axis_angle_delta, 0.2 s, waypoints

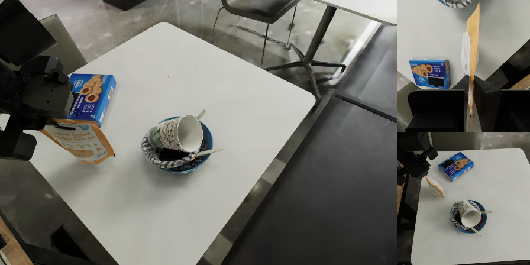R 263 -8 216, 20 15 -97, -80 -55 -25, 2. Camera 236 -405 572, 44 37 -82, 64 -77 0

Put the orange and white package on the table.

position: -1.1 -1.8 -2.0; rotation: -0.68 0.57 0.47 1.3; gripper: 0.0
